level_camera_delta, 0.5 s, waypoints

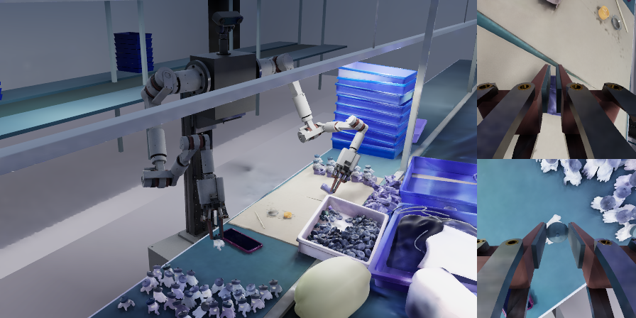R -75 770 1370, 12 93 -34, -94 -1 -34, 27. L 429 837 1897, -47 77 -44, -88 -42 20, 6. Base. Camera 892, 0 34 94, 100 0 0

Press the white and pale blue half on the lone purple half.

R500500500500500500473 L428493451451519506494 B500500500
